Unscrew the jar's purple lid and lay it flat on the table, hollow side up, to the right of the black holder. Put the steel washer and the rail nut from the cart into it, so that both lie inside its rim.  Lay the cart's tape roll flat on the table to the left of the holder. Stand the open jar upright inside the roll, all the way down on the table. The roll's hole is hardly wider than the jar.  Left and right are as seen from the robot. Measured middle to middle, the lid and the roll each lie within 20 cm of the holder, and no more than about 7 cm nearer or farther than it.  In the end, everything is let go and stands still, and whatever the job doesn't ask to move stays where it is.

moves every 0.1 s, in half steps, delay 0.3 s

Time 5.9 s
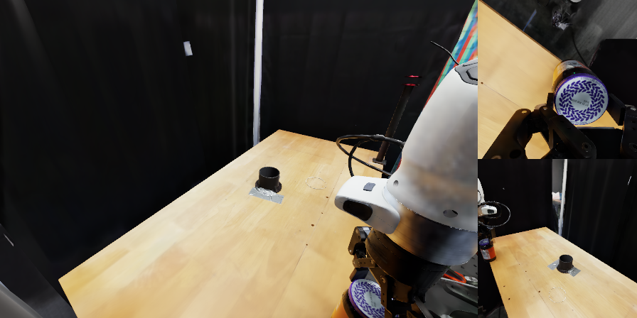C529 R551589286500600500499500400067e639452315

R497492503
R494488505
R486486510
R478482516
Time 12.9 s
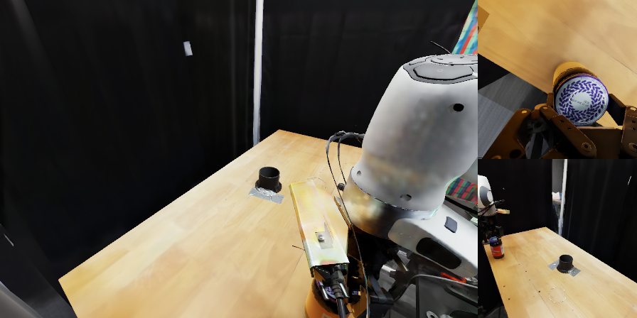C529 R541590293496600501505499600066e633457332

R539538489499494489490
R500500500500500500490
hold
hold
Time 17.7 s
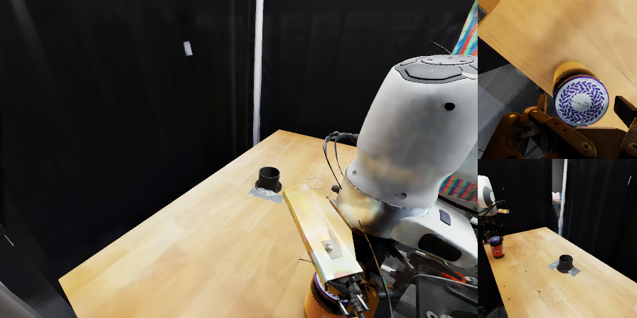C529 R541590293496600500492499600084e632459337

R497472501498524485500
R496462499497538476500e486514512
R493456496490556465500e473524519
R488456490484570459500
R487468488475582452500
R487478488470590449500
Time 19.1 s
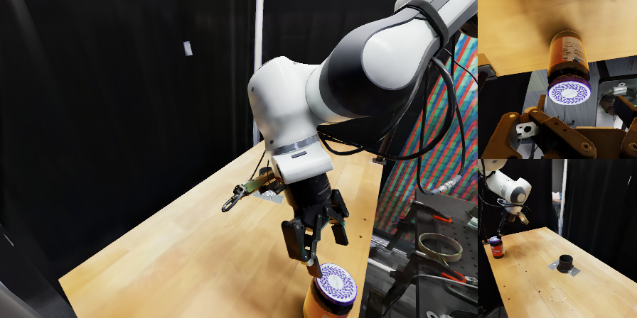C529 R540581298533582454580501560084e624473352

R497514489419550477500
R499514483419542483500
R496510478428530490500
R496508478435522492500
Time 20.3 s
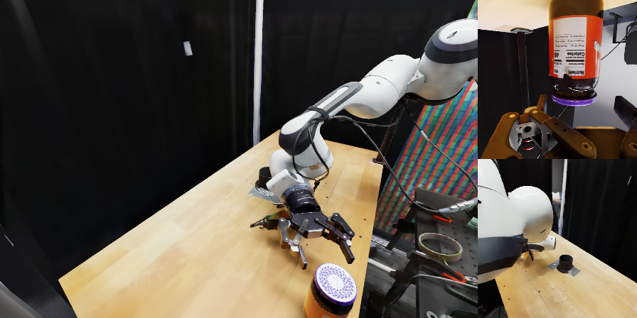C529 R541585297510511401600498509084e631509382

R499504497
R501506498
R503508499
R502504501
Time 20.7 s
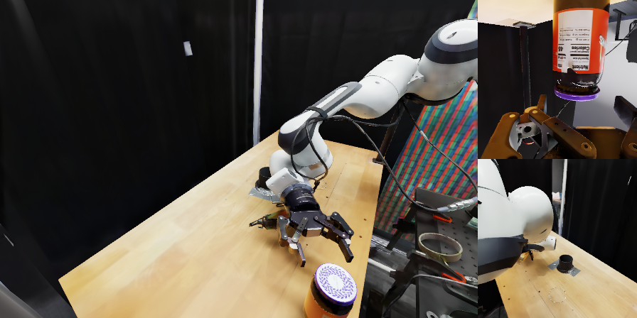C529 R540584297508508401600500508084e631509382

hold
hold
hold
hold
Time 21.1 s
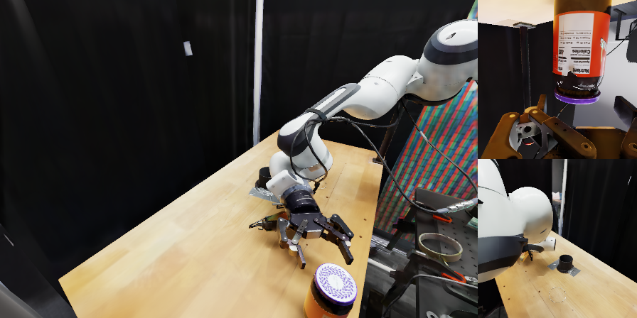C529 R540585297508508401600500508084e630509382

hold
hold
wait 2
R503502497
R503502497
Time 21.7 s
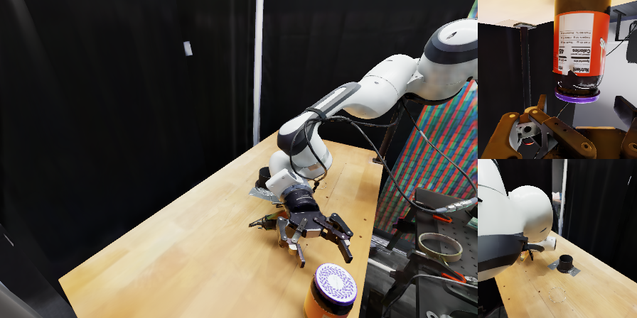C529 R540584297508508401600500508084e630509382

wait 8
R499500496
R500500487
R500502475
R499504462
R495506456
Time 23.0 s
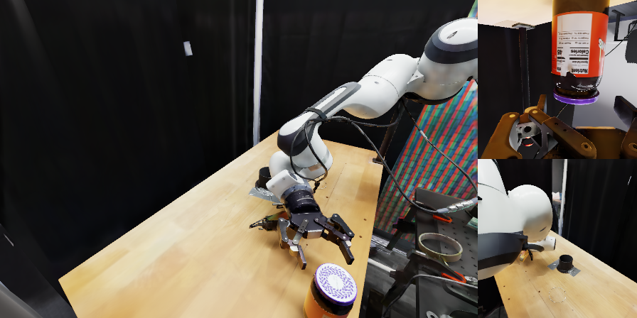C529 R540585297509508401600500509084e630508381

R493506456
R490504465
R489502474
R490500484
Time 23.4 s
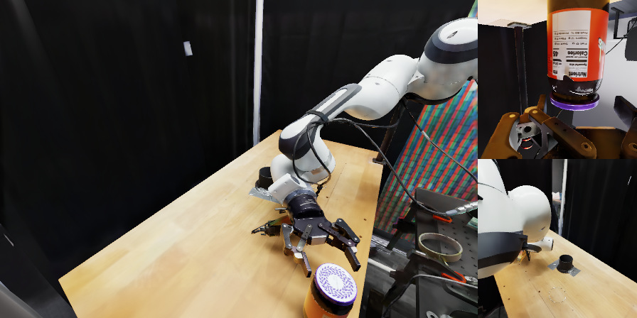C529 R542585293510507401600499510084e629508381

R488500490
R489500494
R489500494
R489500494503504503460
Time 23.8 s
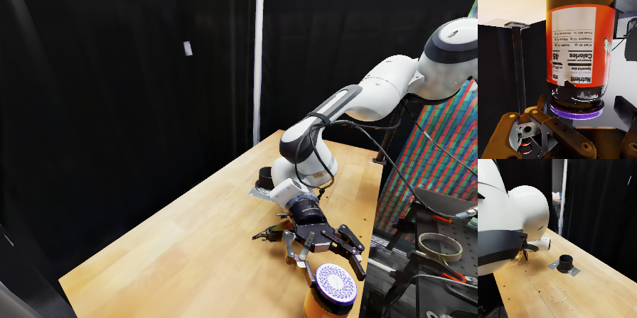C529 R542585290510508401599499510084e628508380

R489500494503504503460
R491498495501502503460
R495498496501502503460
R499498497500500500460
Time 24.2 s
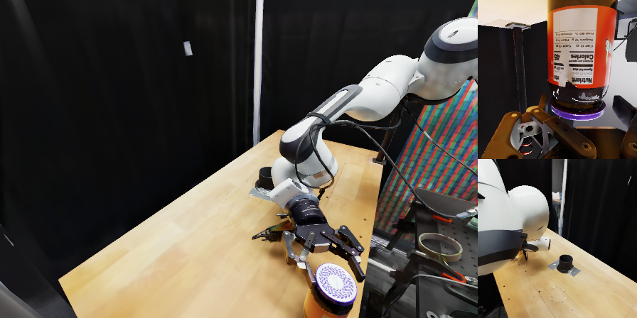C529 R541586289509508401600499509077e628508380

R500500500500500500460
R500498500500500500460
hold
hold
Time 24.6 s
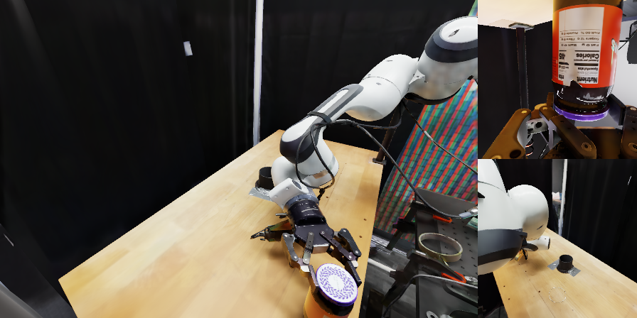C529 R540586289509509401600500509067e628508380

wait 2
R500490500
R500482500
R500464500
R501450503
R501454503
R503462505
R505478506
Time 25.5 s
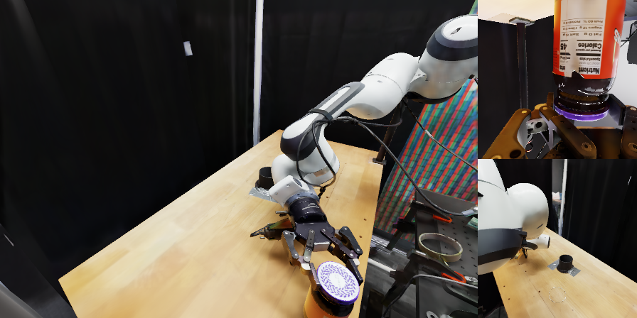C529 R540582288508508401600501509067e629507381

R503488505
R503496505
R501498504
R501498504
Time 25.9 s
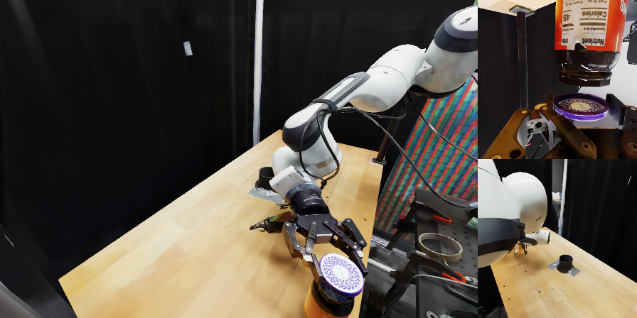C529 R540577288509509401600502509067e631503380

R499498504
R499498504
R501498504
hold
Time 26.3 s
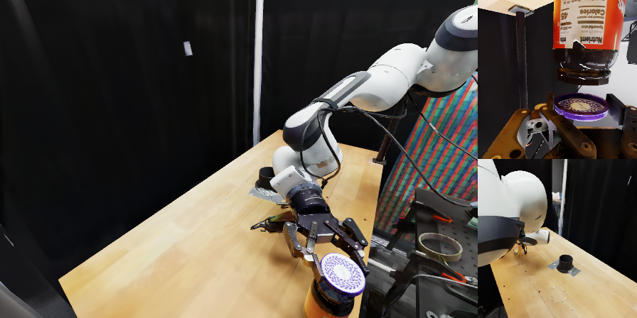C529 R540577288509509401600501509067e631503380

hold
hold
hold
hold
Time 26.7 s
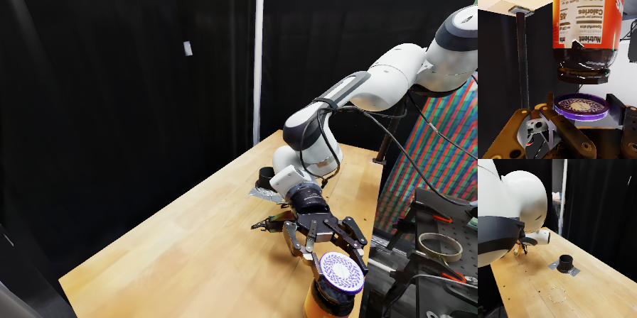C529 R540577289508509401600500508067e631503381

R503488503
R502476507
R506464535
R510454560
R514458603496500492490
R516466637494504486490
R513480653483512453490
R511496657474520423490
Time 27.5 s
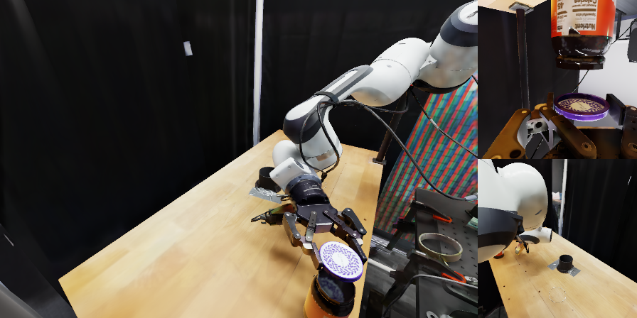C529 R541573293508509401600499508067e633500381

R509506645465526399490
R506512634460530389490
R505514625455530383490
R504516621454530381490
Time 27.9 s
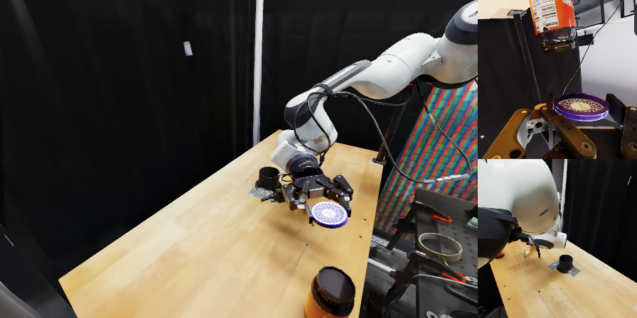C529 R543569315501501400597474501067e641499384

R506518621454530381490
R509520618454530379490
R514520616457528377490
R518520610457528375490
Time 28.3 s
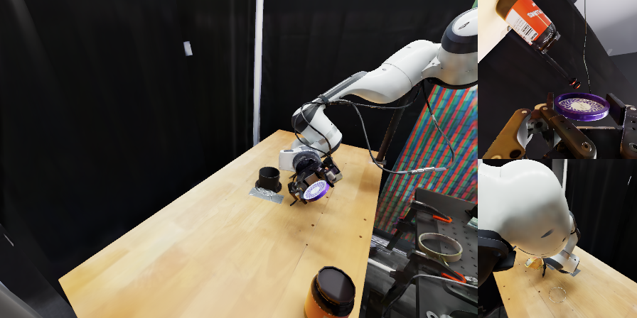C529 R544571336478486403564424497067e647500388

R516526608460528374490
R515532605461528372490
R514538601461528372490
R514542601461530370490
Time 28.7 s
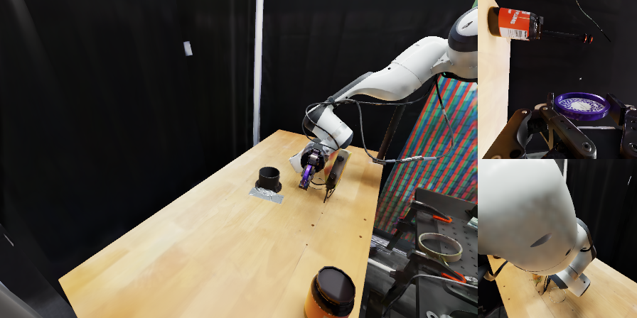C529 R544573356453484413510401513067e653496388

R515544599459530370490
R515548599459530370490
R512552600459530370490
R510556602459532370490
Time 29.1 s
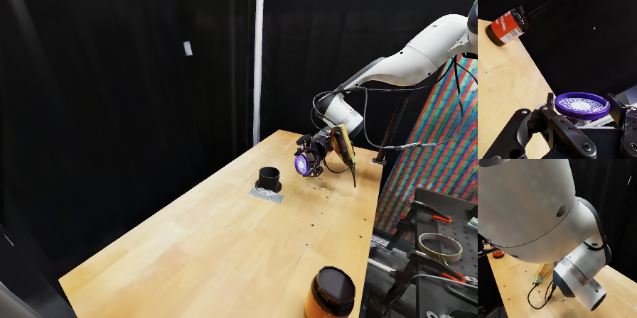C529 R546577375436502423455418535067e656485383

R510568614465526386490
R512580628470520402490
R512596629481510435490
R510612627487504462490
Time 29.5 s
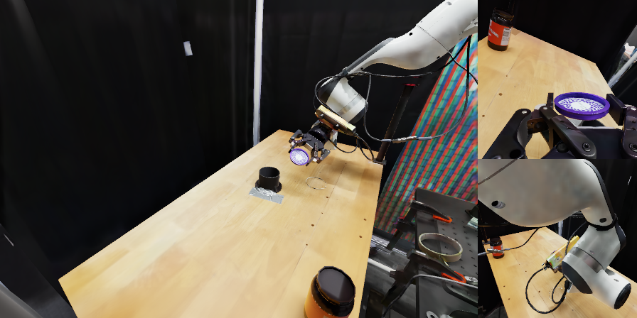C529 R549580393433528431426467558067e653478378

R507630603487498481490
R508644582487496489490
R504648554488494492490
R501644532490492493490
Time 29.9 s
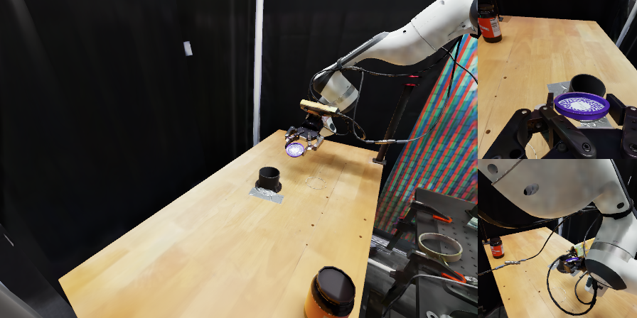C529 R551585412438544435426493567067e649482379

R498628512492492493490
R498614499494492492490
R500596494494492492490
R503582490494492492490
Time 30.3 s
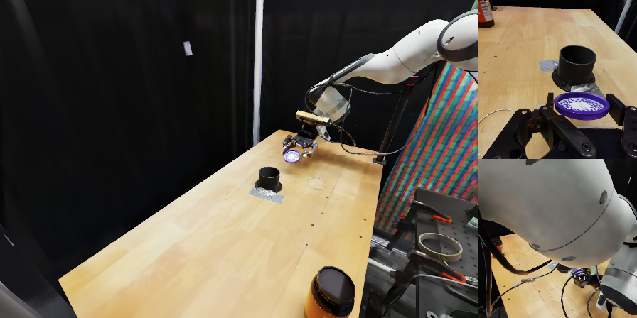C529 R552599422438543435427496568067e648497387

R506568489494492492490
R509558486494492492490
R509554484494492492490
R510550482494492492490
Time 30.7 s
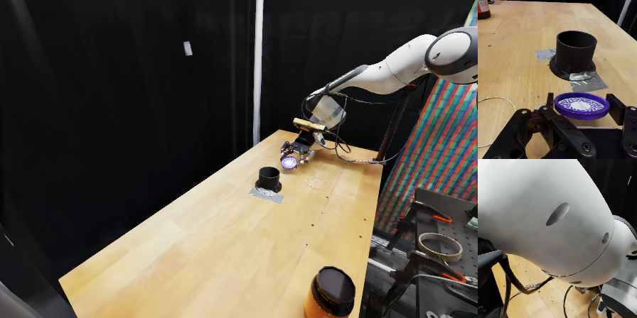C529 R551607424438543435426496568067e646504389

R510550482494492492490
R510552482494492492490
R509548484494494494490
R506538489495498496490
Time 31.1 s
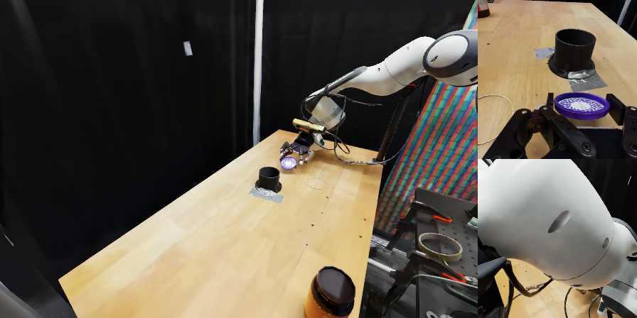C529 R551608424438543434426496567067e646506389

R502524494
R501508498
R502506501
R502506501
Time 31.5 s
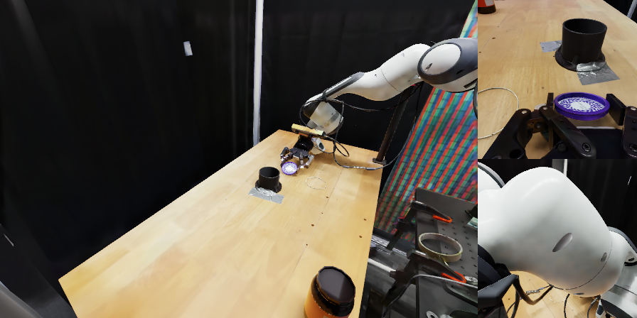C529 R552613422441543431424500565067e645510390

R502506501
R502506501503502499518
R502504501503502499518
R502504501503502499518
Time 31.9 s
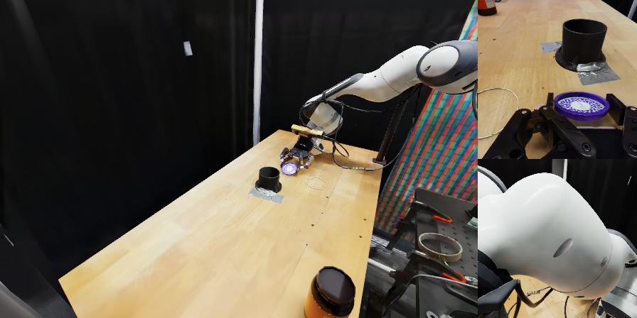C529 R552613422441542431424500565067e645511390

R500500500503500499512
R502484501
R505468506
R509440511
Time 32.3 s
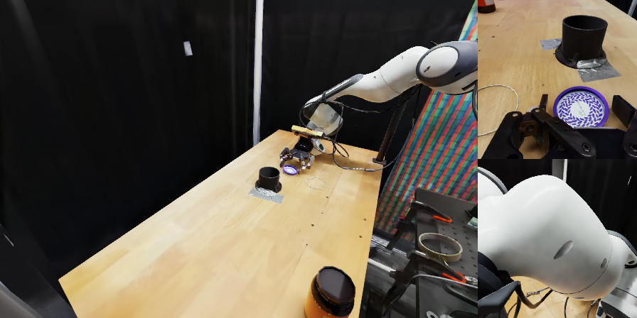C529 R552614422441543431424501565082e645511390

R515412517
R523384514
R530362505
R538378474497490501500
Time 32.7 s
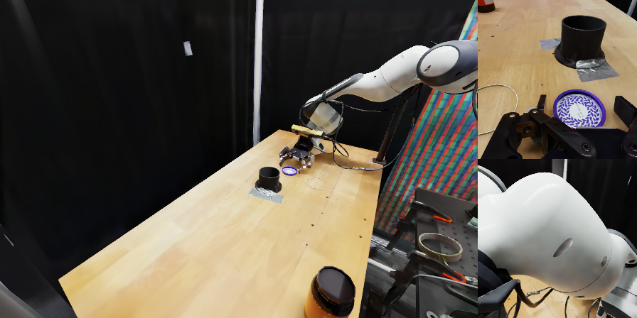C529 R552613423441544432424500565084e645510390

R540402447499486502500
R544462413503472503500
R550510388508462507500
R564540363515438511493
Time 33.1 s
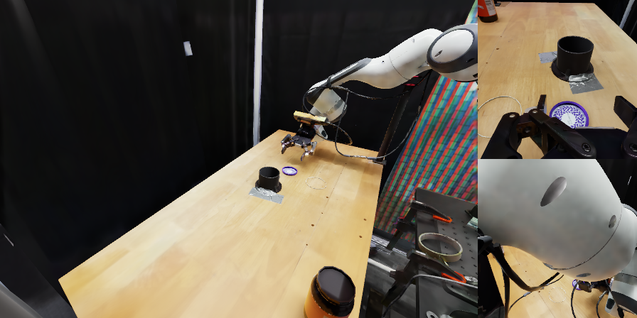C529 R554599427442546433424498565084e647502388

R578550351522420515493
R593530345528406517484
R603504346532398518490
R614472349532396518481
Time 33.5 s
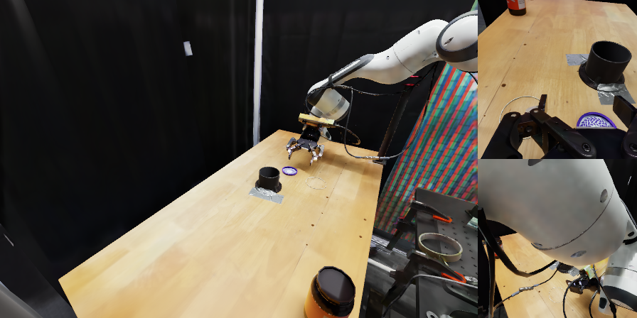C529 R561602413456549425412494548079e647496386

R625452355534394517489
R634442362536394518479
R639440364538394520488
R647440366540394521481
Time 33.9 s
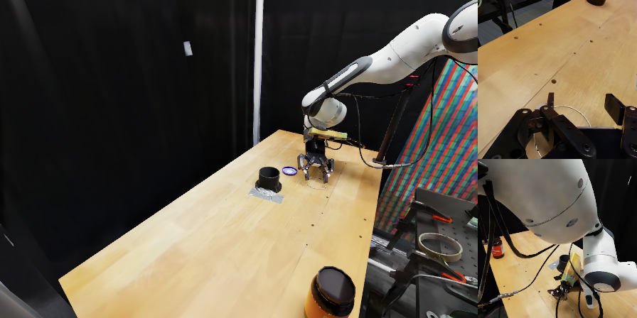C529 R574609392492559420401483498061e643489380

R653442368540396521488
R662446371538400518491
R669452375536406518500
R668466387529424513500
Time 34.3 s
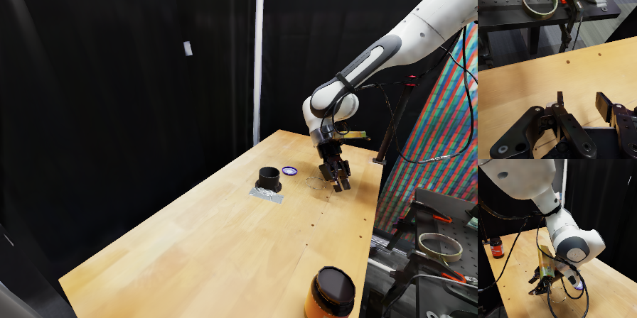C529 R590604374525573436418480446041e642470365

R663480400526442512500
R644500422518462508500
R626518439513476506500
R598528455509486505500
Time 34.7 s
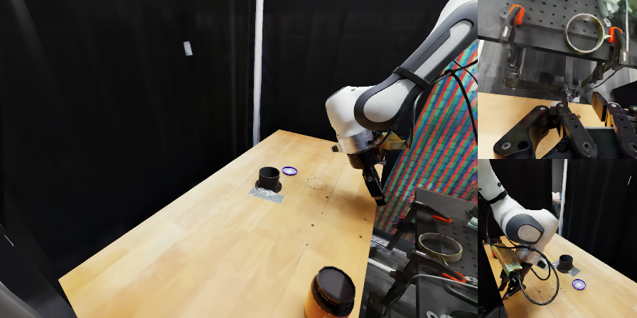C529 R610600356542582462451486414035e649453342

R574534465505492506500
R550530476503494505500
R534524486
R519512493
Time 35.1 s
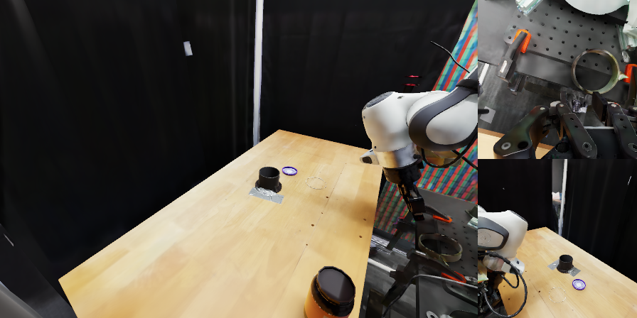C529 R627603346544585472462490408035e655447328

R511504499
R506500502
R505500504
R505500504
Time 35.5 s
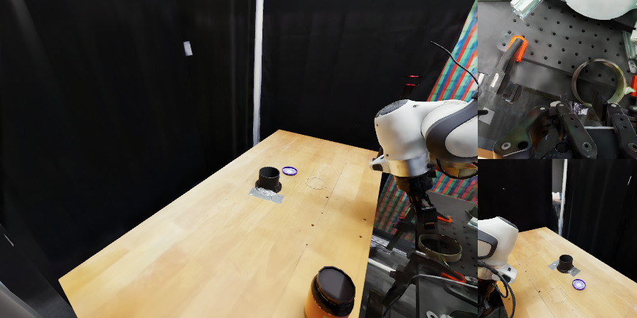C529 R632607343544586473463490408035e655447328

R505500504
R506498502
R504498501
R503498503
R501498503
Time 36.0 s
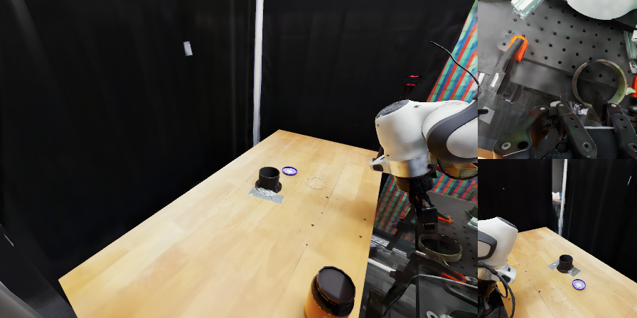C529 R632607343544586474463490407035e655447328

R501498503
hold
hold
hold
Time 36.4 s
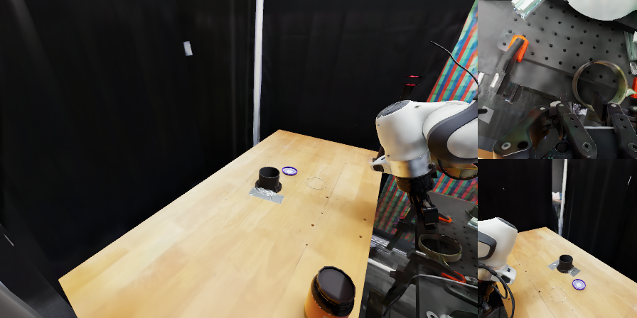C529 R632607343543586474464490407035e655447328

hold
hold
hold
hold
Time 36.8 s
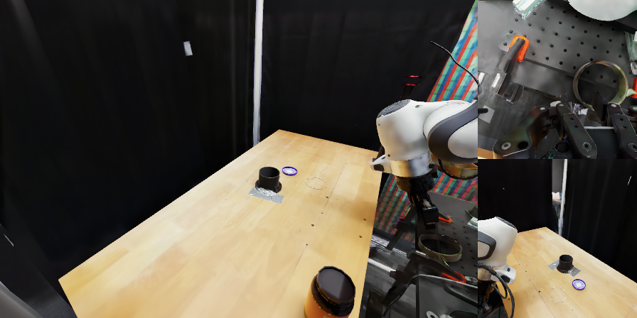C529 R632607343543586474464490407035e655447327

R508506496
R513512493
R522526490498500499500
R527536488497502497500
R524544484
R518550483495504496500
R511548485496506499500
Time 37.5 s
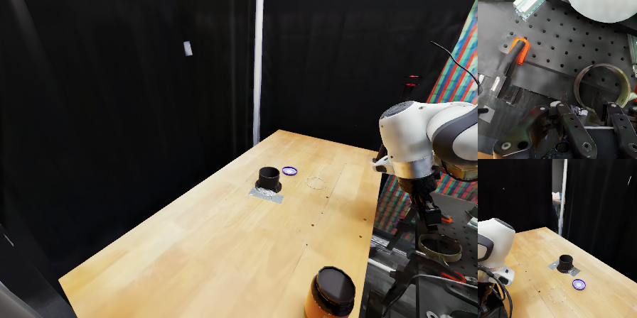C529 R634608343544587475465491407035e655447328

R507544485496506499500
R504536489496506499500
R501528490497506497500
R500522494497506497500
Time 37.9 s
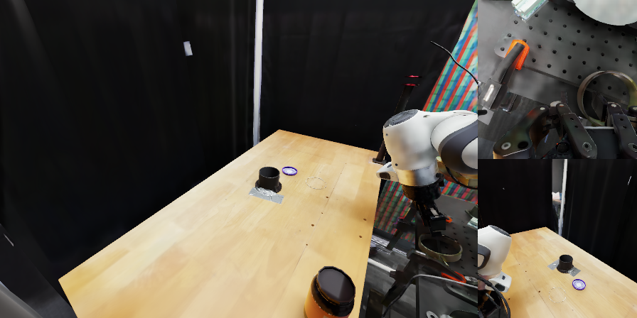C529 R638613341544586475466490406035e654449333

R497516495499506497500
R496514499499506497500
R494512498499506497500
R496512499499506497465
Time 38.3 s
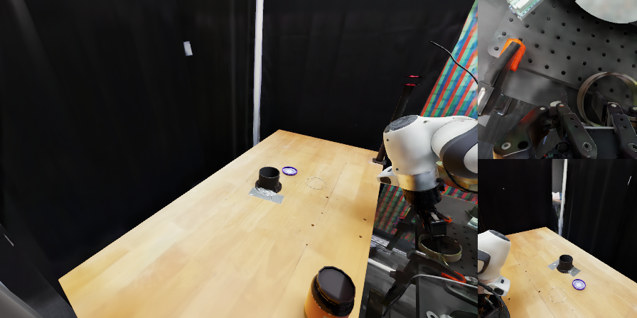C529 R638615340544586474466489406035e652450336

R494510498498504499465
R494508498498504499468
R494506498498502499477
R496502501500500500485
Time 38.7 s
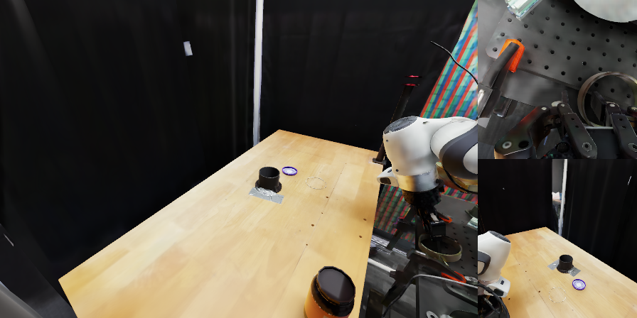C529 R639616340544586474465490407028e652451338

R497500501500500500494
R498498499500498500495
hold
hold
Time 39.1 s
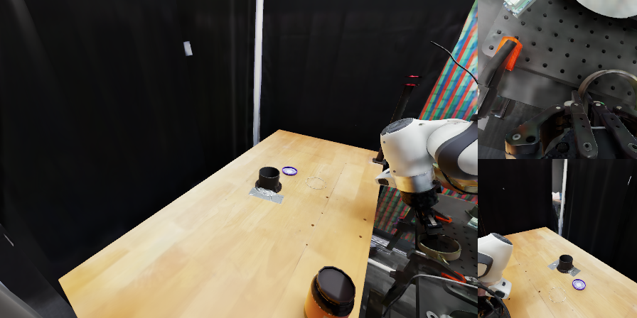C529 R638617340544585472463489408005e651452340

hold
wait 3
R497488503
R496476507
R484452516
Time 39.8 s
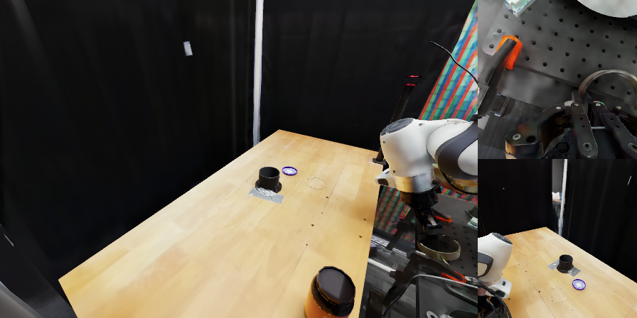C529 R638617340544586473464489407005e650452340

R476428524
R451400535
R431380545
R399378548502500501496
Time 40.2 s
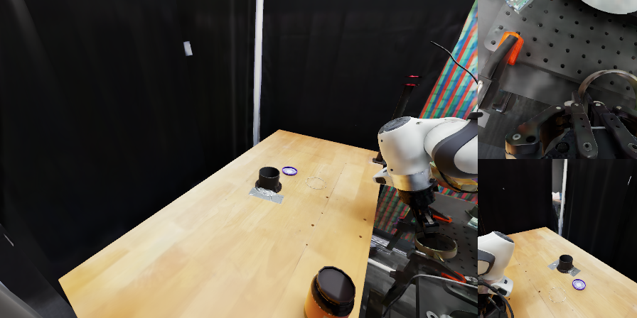C529 R636616341544586472464489408005e651451338

R376382547503500503496
R354398538503502505496
R344414530502504507496
R335432526504506508496
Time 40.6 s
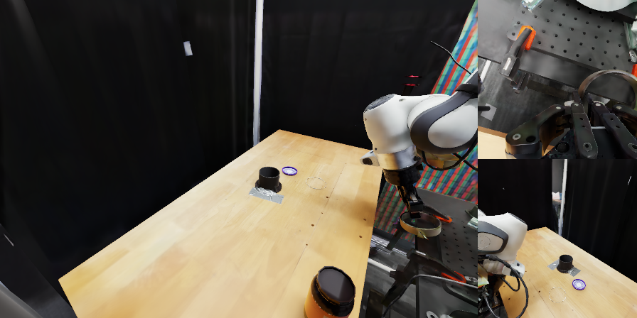C529 R624602349544586474464491407005e654448330

R329446524502508507496
R325462523502508507496
R323472528502508507496
R323484535505508506496
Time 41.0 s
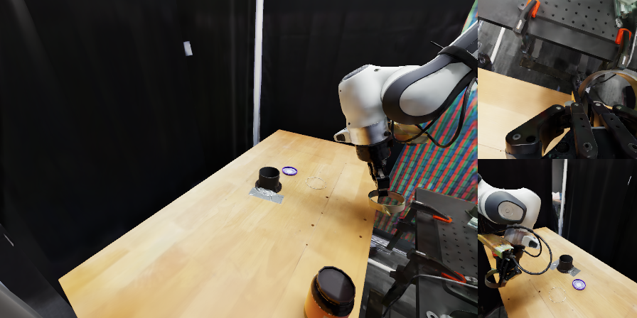C529 R601590357538590480464494407005e653448329

R321490536505508506496
R320498538505506506496
R318502537505506506496
R317510541505506506496
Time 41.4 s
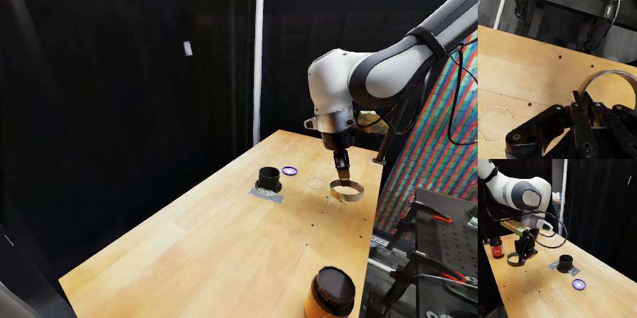C529 R574585362531594483461496408005e645453338

R317516541505506504496
R324528541503506503496
R330536541
R348550538
